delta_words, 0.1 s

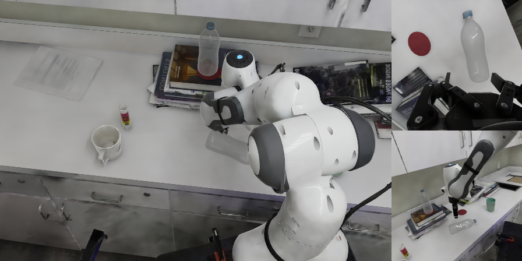R 123 1157 829, 5 99 12, -67 12 -73, 88. Camera 1300, 0 82 57, 100 0 0

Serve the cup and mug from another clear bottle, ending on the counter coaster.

R right 6 down 4 near 14 tipnear 1 ccw 8 tipleft 4 open 1
